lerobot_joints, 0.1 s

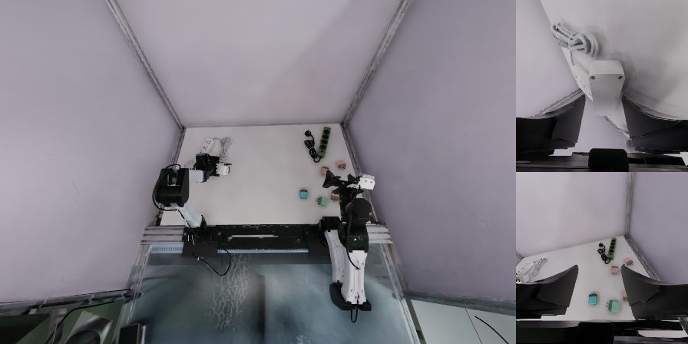R joints -1 1 34 -30 6 10, 171 -323 301, 99 -13 8, -11 -98 -18, 83. L joints -1 99 38 19 6 96, 419 319 44, 74 -12 -66, -65 10 -75, 68. Camera -190 -9 958, 50 3 -86, 0 -100 -4
{"right_j1.pos": -1.0, "right_j2.pos": 1.0, "right_j3.pos": 34.0, "right_j4.pos": -29.5, "right_j5.pos": 6.2, "right_j6.pos": 10.1, "right_grip.pos": 100, "left_j1.pos": -0.8, "left_j2.pos": 99.0, "left_j3.pos": 38.0, "left_j4.pos": 18.7, "left_j5.pos": 5.9, "left_j6.pos": 96.0, "left_grip.pos": 82}

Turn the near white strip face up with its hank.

{"right_j1.pos": 0.8, "right_j2.pos": 3.8, "right_j3.pos": 35.7, "right_j4.pos": -29.0, "right_j5.pos": 5.8, "right_j6.pos": 12.0, "right_grip.pos": 100, "left_j1.pos": -0.8, "left_j2.pos": 99.0, "left_j3.pos": 38.1, "left_j4.pos": 18.6, "left_j5.pos": 5.9, "left_j6.pos": 96.0, "left_grip.pos": 37}
